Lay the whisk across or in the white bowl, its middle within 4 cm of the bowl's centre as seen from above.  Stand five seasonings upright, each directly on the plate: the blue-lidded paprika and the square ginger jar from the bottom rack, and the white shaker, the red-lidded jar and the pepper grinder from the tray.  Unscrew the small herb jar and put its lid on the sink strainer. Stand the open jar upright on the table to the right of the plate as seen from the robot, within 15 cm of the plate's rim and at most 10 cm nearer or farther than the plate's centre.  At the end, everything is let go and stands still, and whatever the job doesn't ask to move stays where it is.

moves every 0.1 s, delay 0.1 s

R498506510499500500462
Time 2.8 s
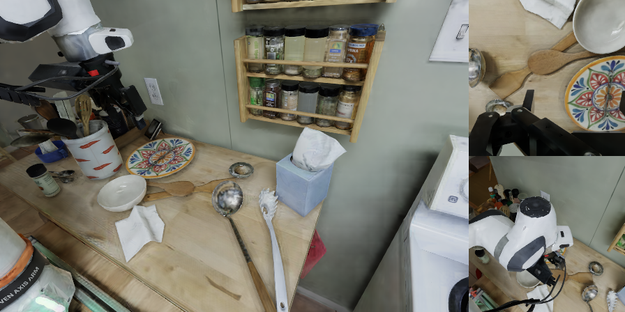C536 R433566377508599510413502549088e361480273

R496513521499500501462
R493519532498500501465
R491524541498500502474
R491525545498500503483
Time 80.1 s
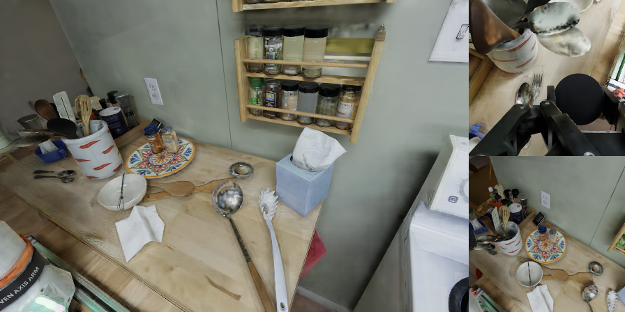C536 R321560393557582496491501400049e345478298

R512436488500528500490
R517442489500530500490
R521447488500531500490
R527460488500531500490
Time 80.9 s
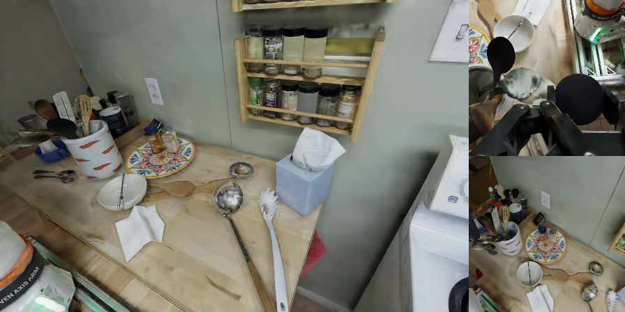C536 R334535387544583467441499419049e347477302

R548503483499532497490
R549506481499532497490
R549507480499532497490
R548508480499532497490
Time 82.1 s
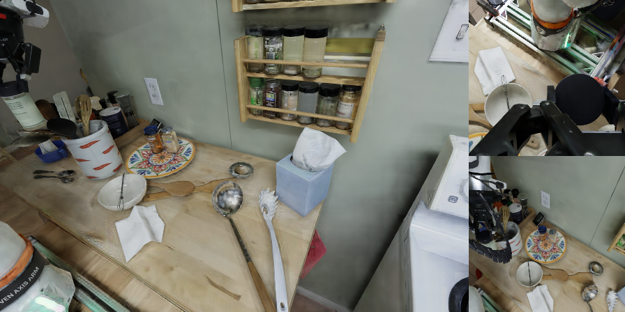C536 R374539377503583445400499493049e346477302

R540519500498532499490
R539522504498532499490
R538524508497532500490
R537525511497532500490
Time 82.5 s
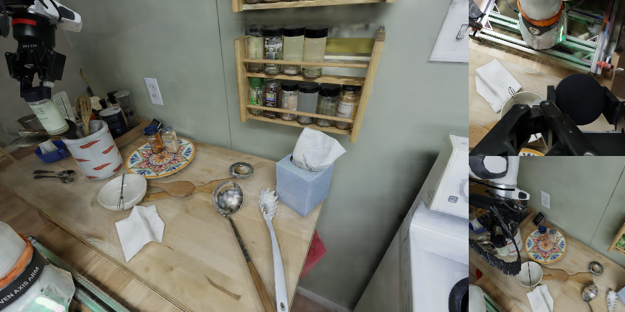C536 R385544377487584447403499522049e348476308

R536526513497532501490
R536526515496532501490
R535527516496532501490
R535527516496531502490
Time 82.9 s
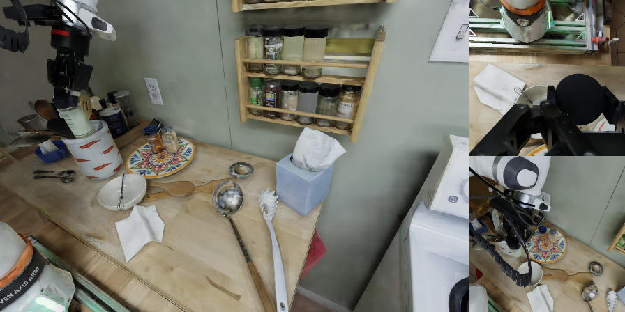C536 R397550381472584454413499550049e355474315

R534527517496531502490
R534527517496531502490
R533527517496531502490
R533527517496531502490
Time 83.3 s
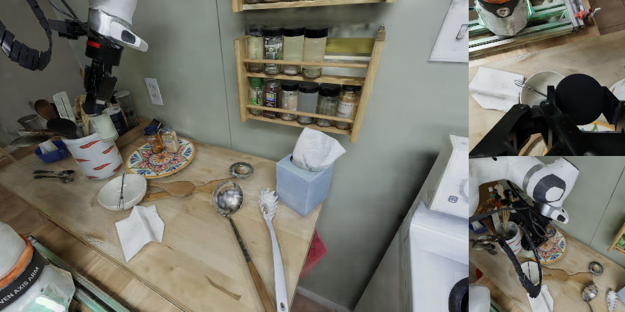C536 R408557387459584464432498573049e366471320

R533527517496531502490
R533527518496531503490
R532527518496531503490e551499505
R532527518496531504490
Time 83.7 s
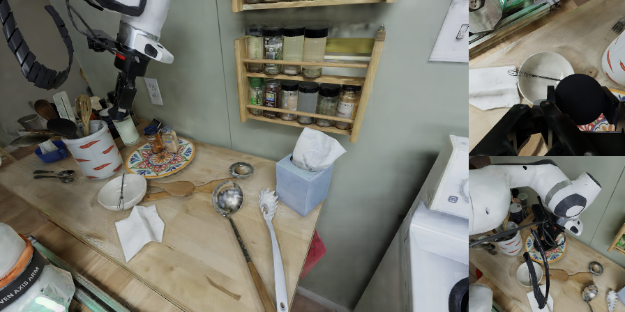C536 R419565392451584478456497590049e377470323

R532526518496531504490
R532527518496530504490
R532527518496530504490
R532526518497530505490
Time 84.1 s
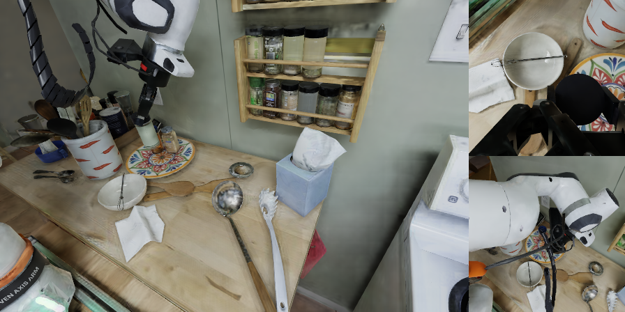C536 R430572398446584494483497599049e388470323

R532526518497531505490
R533526517497531505490
R533527517497530505490
R532528517497530505490
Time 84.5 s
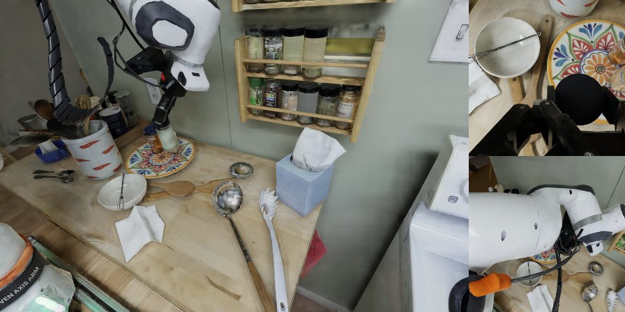C536 R441578404446584510513496599049e397472323

R531529517497530505490
R529532516497530505490
R528535515497530506490
R523540512497529506490
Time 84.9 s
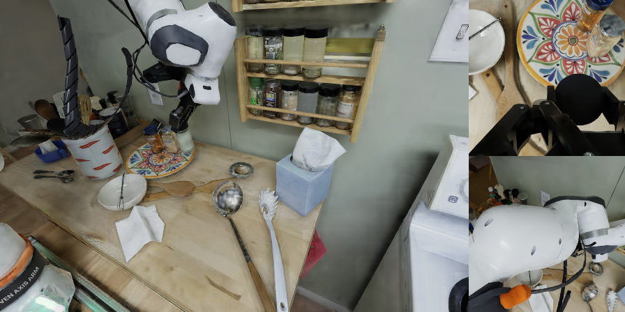C536 R453585410451583526541495591049e405473323

R519543510497527506490
R510535506497520506490
R504533504497517505490
R501530503498515505490
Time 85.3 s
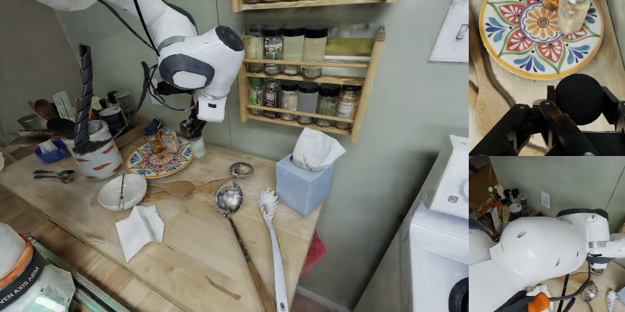C536 R461595413458583537561496579049e411476323

R499529503498513505490
R497527502497511505490
R495523501497508505490
R493520501497506504490
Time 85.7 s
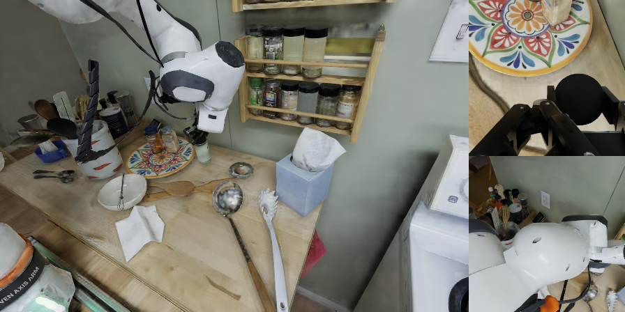C536 R463601414462582542569496572049e415477323

R492519501498504504490
R490519501498504504490
R490519500497503504490
R490519500497502504490
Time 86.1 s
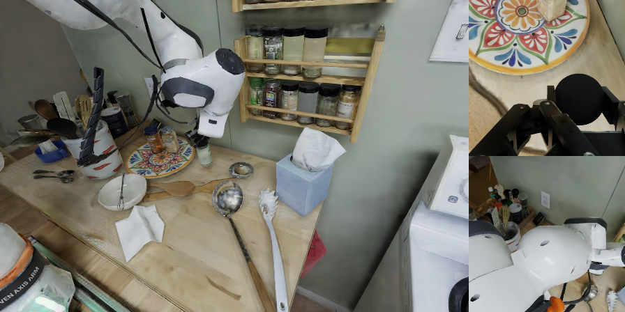C536 R464604415463582543571496570049e417478324

R490519499497502504490
R490516499498502504490
R490514498498502504490
R490512498498501504490
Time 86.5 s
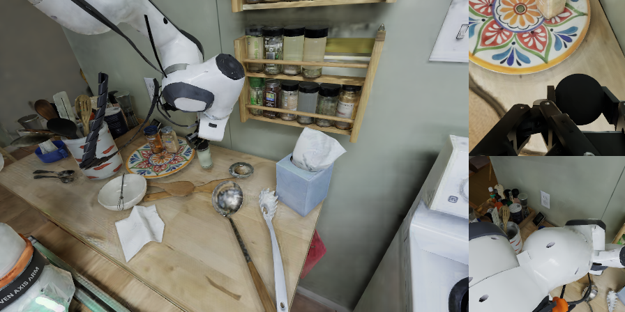C536 R464606415463582543572496569049e419479324

R490510498498501504490
R490510499498501504490
R490509499498501504490
R491508499498501503490
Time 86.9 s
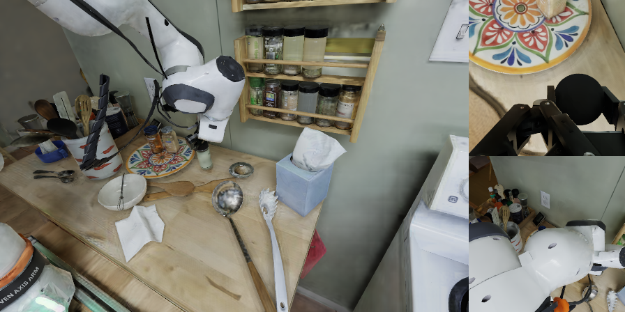C536 R463607415462582543572497569049e419479324

R494506499498501502490
R497503500
hold
hold
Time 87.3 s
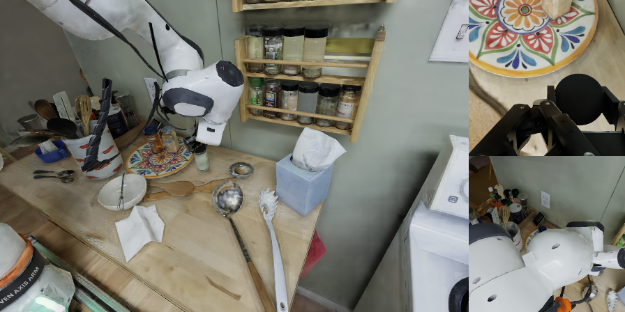C536 R461609415460582542573500569049e420480324

hold
hold
R501499499500500500514
R501499499500500500514
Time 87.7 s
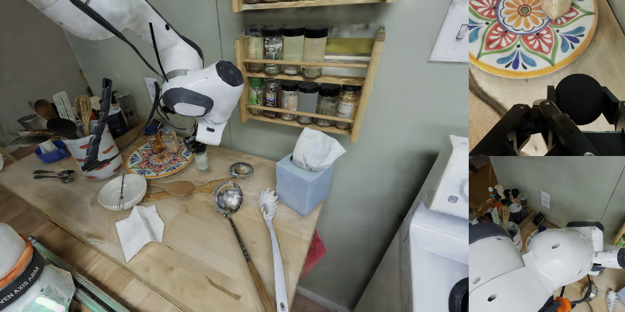C536 R461609415461582542573500568049e420480324

R501499499500500500514
R501499499500500500508
hold
hold
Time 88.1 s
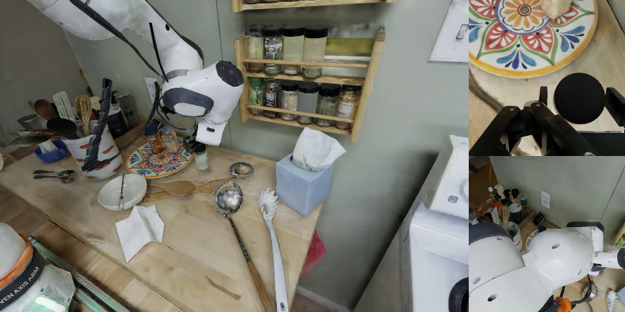C536 R462609415461582542573500568063e420480325

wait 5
R500500499495504497500
R500500499491508495500
R499500498485512492500
R496501497482514490500
R495500496480516489500
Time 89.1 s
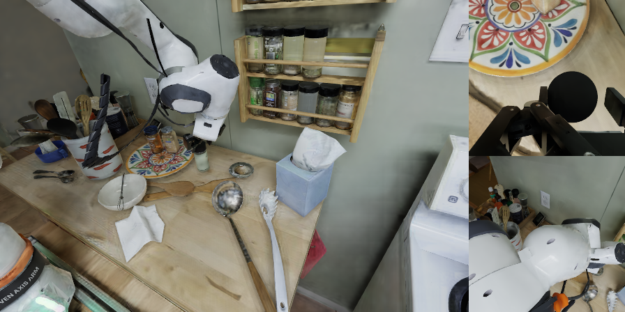C536 R463609415467586538579503561063e418479326

R495500494480517489500
R497500493480517489500
R498501492481517489500
R499501493481517489500
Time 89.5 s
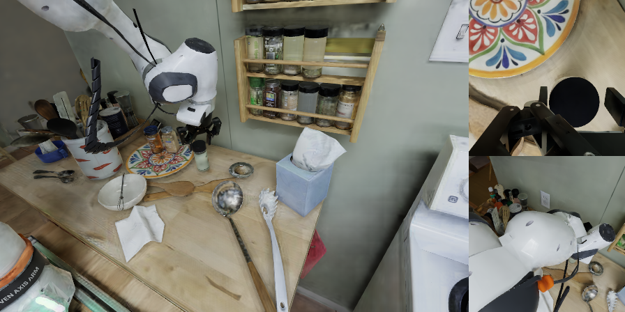C536 R463608415482596524588505546063e411477328

R498502494482518489500
R498502495483516490500
R498502496484515491500
R499501497489510495500
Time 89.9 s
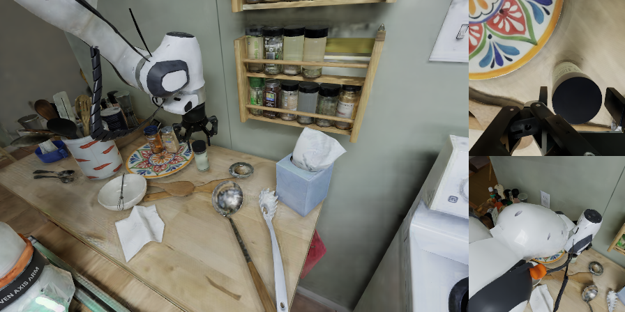C536 R463609414496600507596501529063e408476331

R500501498494506498500
R500501498497502500500
R500502497
R499503498
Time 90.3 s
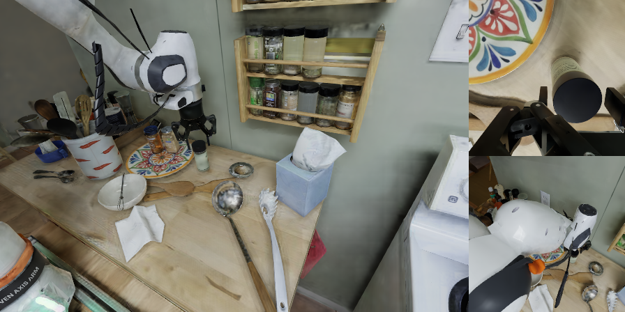C536 R463608414500600502598499522063e407476332

R498503499
R497503500
R498502501
R499502501499499500460
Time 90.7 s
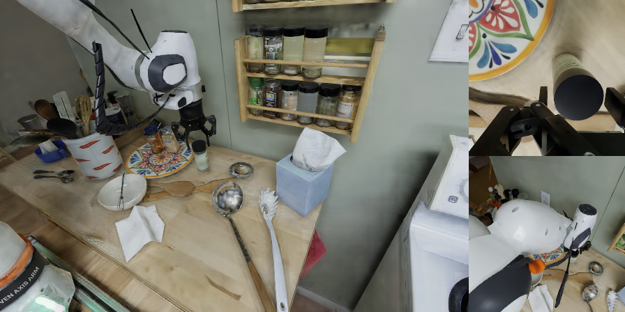C536 R463608413500600501597500522063e407476332

R500502501500500500460
R501502501500500500460
R500502501500500501460
R500502501500500501460
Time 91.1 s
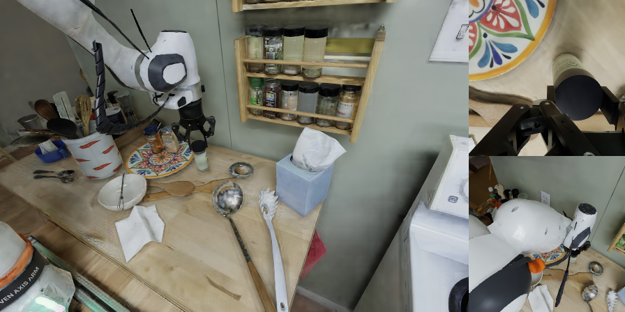C536 R462608413500600500597500523049e407476332

R500502501500500501460
R500502501500500500460
R500502500
R499502500
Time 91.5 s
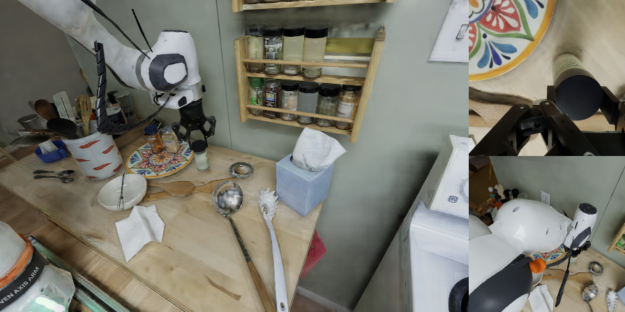C536 R463608414500600500597500523049e407477332

R499502500
R499502500
R499502500
R499502500
R499502500
R499502500
R499502500
R499502500
R499502500
R499502500
R499502500
R499504500
R499505500
R499506500
R499507500500476500490
R499508500500452501490
R499508499500436501490
R498509498500448501490
R498509498500444502490
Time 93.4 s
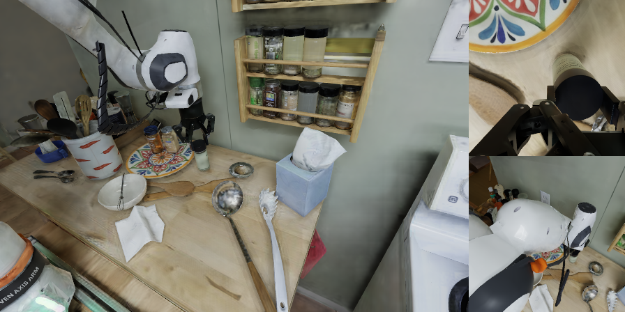C536 R463608414501600499580499560049e408477332

R498510497500436502490
R498510497500429502490
R497511497500445502490
R497511497500442502490
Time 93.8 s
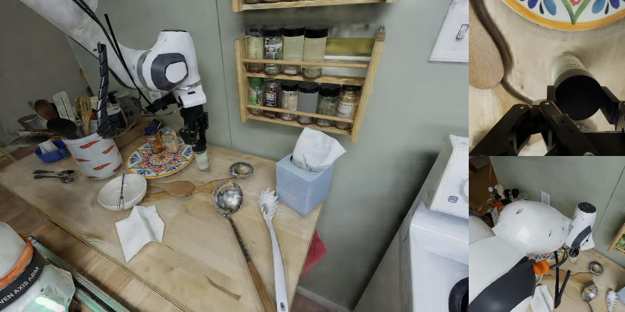C536 R463608414502600500531500595049e409477331

R497511497500435502490
R496511496500428502490
R496511496500445502490e506502500
R496511495500443502490e506502500
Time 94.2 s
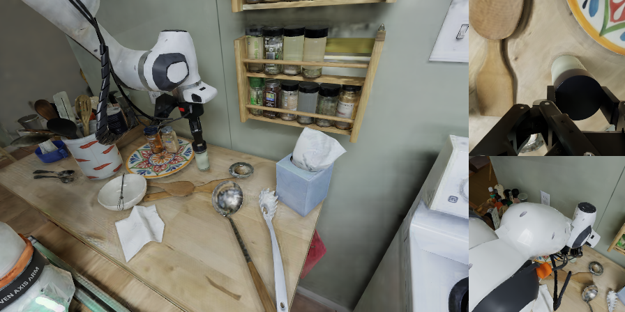C536 R464608415502600500470501595049e410477331

R495511495500435502490
R495512495499426502490
R495512494499445502490
R495512493499466502490
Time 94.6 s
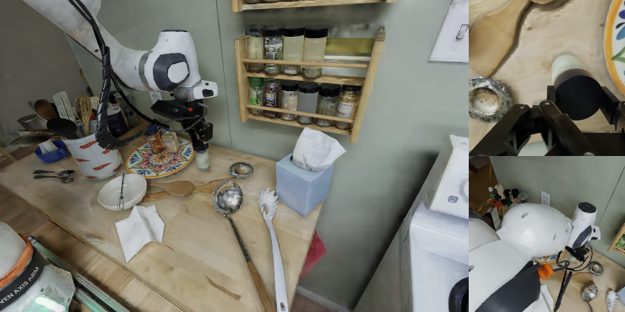C536 R464608416502600501420501559049e411477331

R495512492499483502490
R495512491499491502490
R500500500500500500490
R500500500500500500490
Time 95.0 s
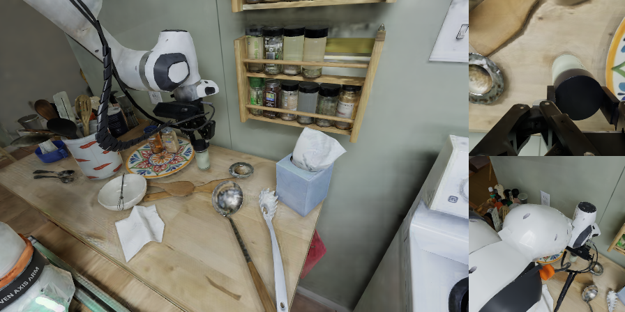C536 R464608416502600501410501544049e411478330

hold
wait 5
R500493499
R500486499
R500479499
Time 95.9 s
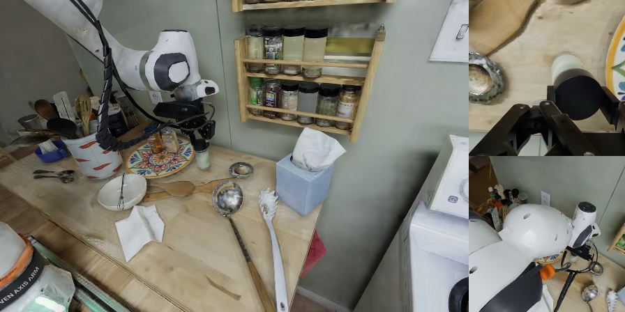C536 R464608416502600501410501544049e412478330

R500473499
R500474498
R499478497
R499483496
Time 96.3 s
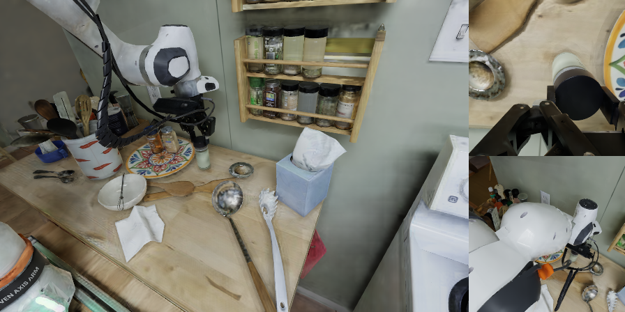C536 R464605417502600500410502544049e411477330

R498486496
R498487496
R498487496
R499488496
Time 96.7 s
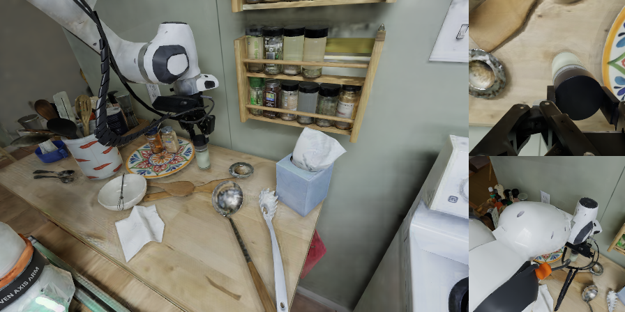C536 R464604417502600501410501544049e410477330

R499492496
R499496496
R498501497
R498503497
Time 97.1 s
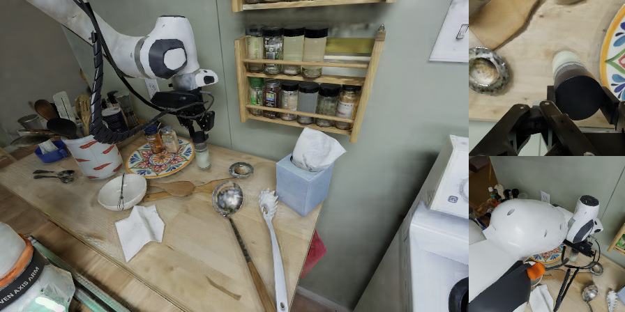C536 R464601416502600501410501544049e408476329

R499503499
hold
R501500502
R501500502
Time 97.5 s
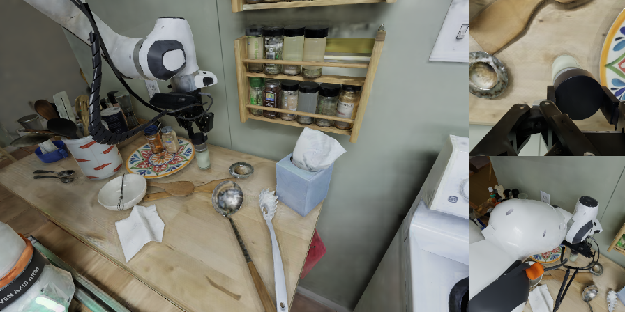C536 R464601416502600500410502544049e407475329

R501500502
R501500502
R501500502
R501500502
R501500502
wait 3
R506498493502504499490
R512495486504507497490
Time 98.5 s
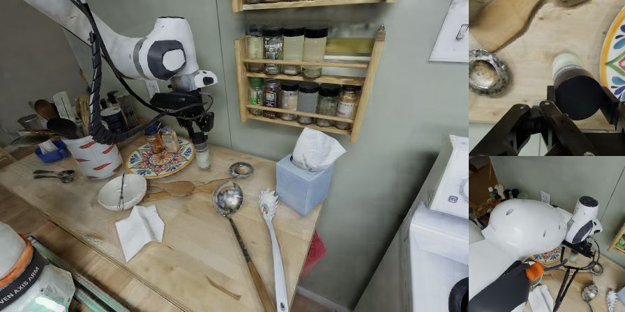C536 R464601416502600501410501544049e407475328

R521493475506512495490
R526492467507515493490
R530498465507517492490
R532504466507517492490
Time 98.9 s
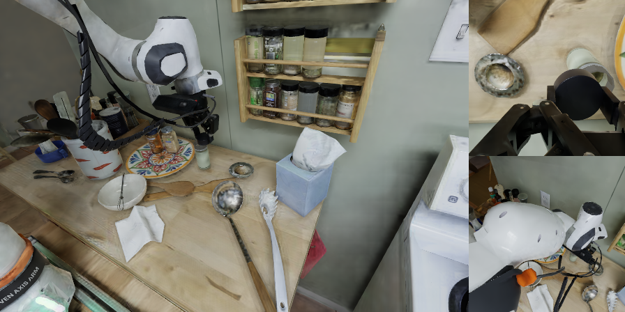C536 R471600411506599508416501554049e405474326

R532513471507517493490
R532520477507517494490
R532526482507516494490
R533530486507515494490
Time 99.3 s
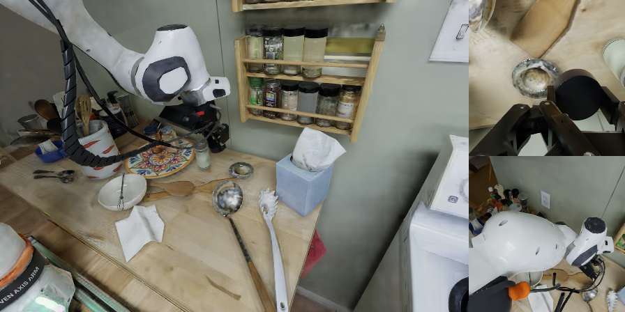C536 R482602402516598515426502568049e404474324

R532536492506513496490
R529539497505511497490
R520532503504508499490
R515531511502505500490
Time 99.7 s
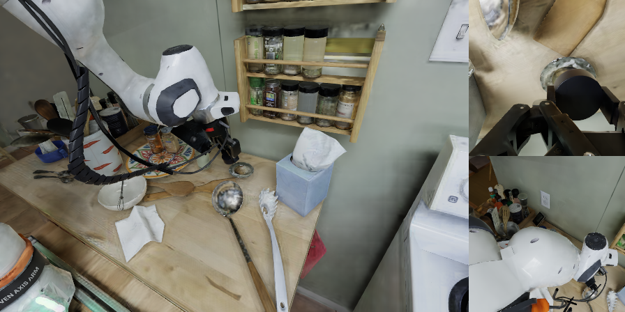C536 R491610397524595518436501577049e412476324

R512527516
R511526517
R511525515
R509521512
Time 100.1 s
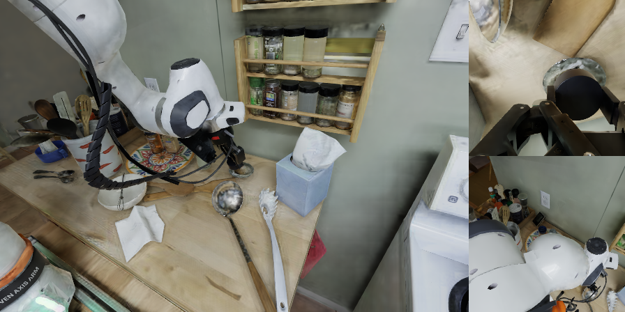C536 R494616399524595519438500579049e419480326

R508519510
R507517509
R506516509
R506517509
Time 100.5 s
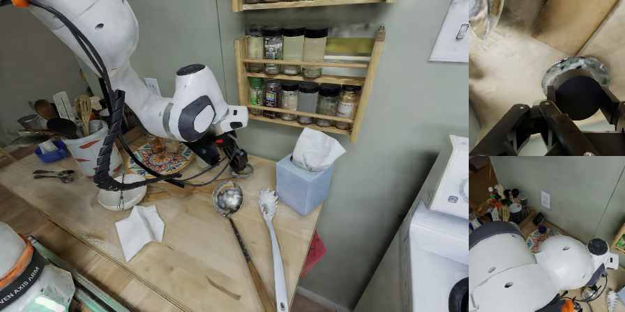C536 R496619401524595519439499579049e423482328

R506517509
R506517509
R505515508
R503513507
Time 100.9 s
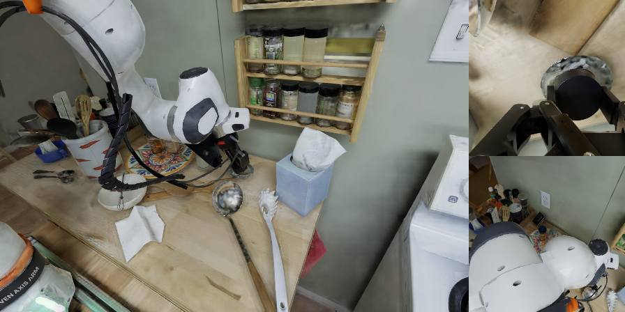C536 R497622402524595519439499579049e425484329

R502511505
R502509504
R502508504
R502508504
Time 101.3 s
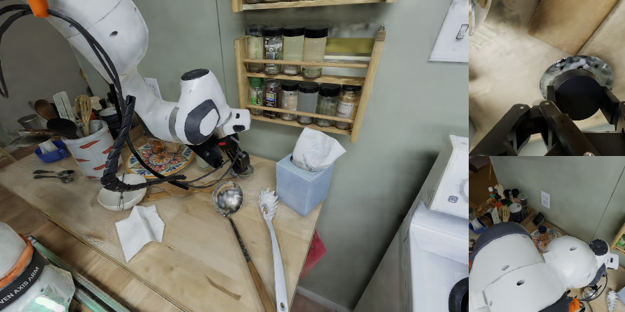C536 R497623402524595519439499579049e426485330

R501508504
R501506503
R501504501
hold
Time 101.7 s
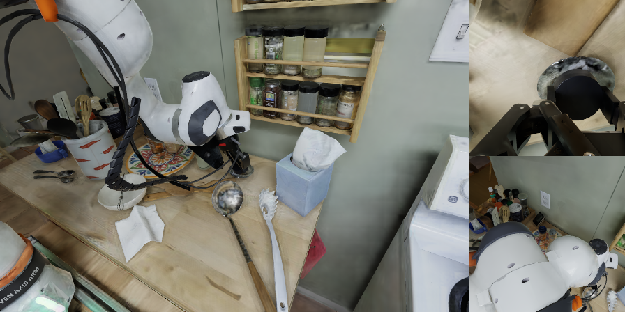C536 R497625403524595519439500579049e427486331

hold
hold
hold
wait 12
R499499499500500500515
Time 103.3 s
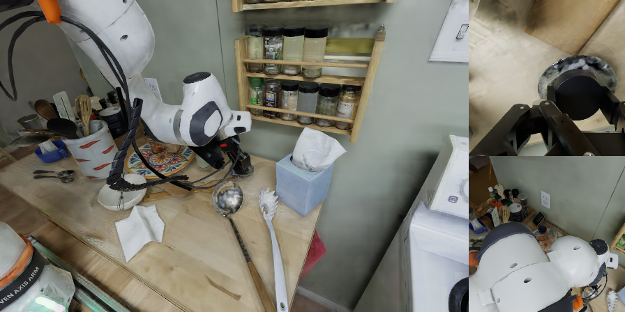C536 R498625404524595519439500579049e427486331

R499499499500500500515
R499499499500500500515
R499499499500500500509
hold
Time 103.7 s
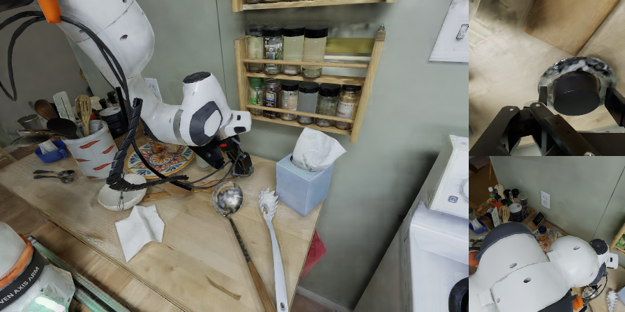C536 R498625403524595519439500579064e427486331

hold
hold
hold
hold
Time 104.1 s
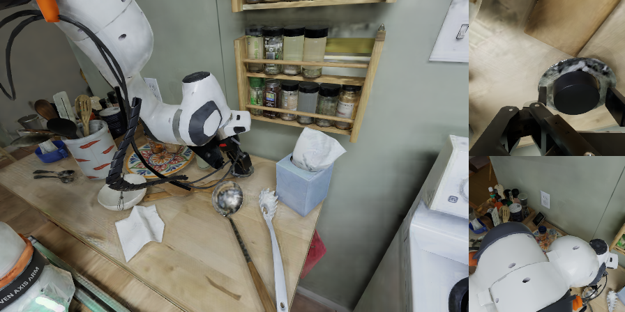C536 R497625403524595519439500579064e426486331

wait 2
R494493496
R489486492
R481474486
R476465481
R475453480499497501500
R475445480498493501500
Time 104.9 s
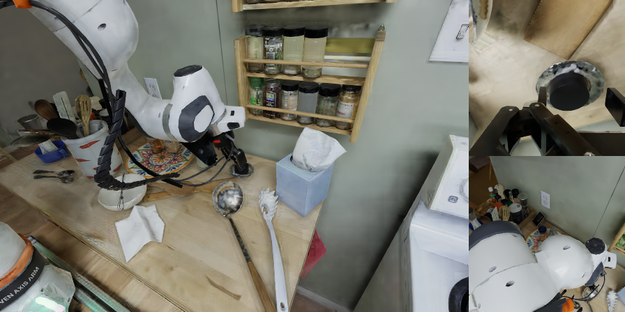C536 R493618401524595520439499579064e421481327

R478440484497490501500
R480438487496488501500
R476443494496487502516
R472448501496487502516
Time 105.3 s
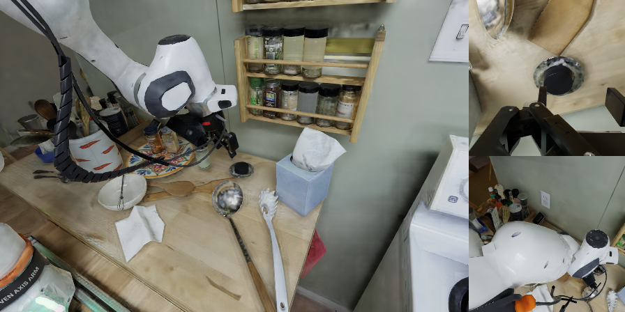C536 R487602398520596519433499574065e404473323

R467459510496488502513
R463468516497490502505
R460478522498491503500
R459484526498492503500
